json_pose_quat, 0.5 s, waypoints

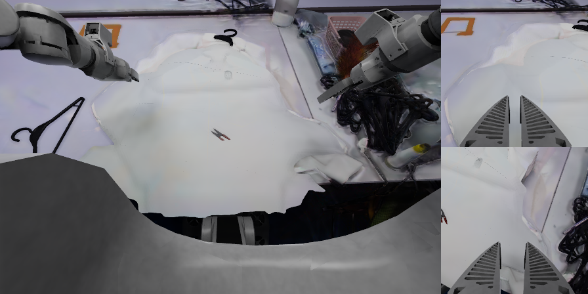R 293 -299 264, 33 16 -93, 43 -90 0, 49. L 435 353 213, 62 2 -78, 2 -100 0, 21. Base. Head 0 60. Camera -110 26 653, 50 1 -87, 0 -100 -1
{"right": {"position": [0.293, -0.299, 0.264], "rotation": [0.042, -0.958, -0.218, -0.181], "gripper": 0.049}, "left": {"position": [0.435, 0.353, 0.213], "rotation": [0.005, -0.944, -0.008, -0.329], "gripper": 0.021}, "base": [0.000, 0.000, 0.000], "head": [0.000, 1.044]}

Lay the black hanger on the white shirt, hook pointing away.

{"right": {"rotation": [0.044, -0.957, -0.219, -0.182], "gripper": 0.051}, "left": {"position": [0.434, 0.353, 0.212], "rotation": [0.005, -0.945, -0.006, -0.327], "gripper": 0.022}, "base": [0.005, 0.024, 0.000], "head": [0.000, 1.035]}
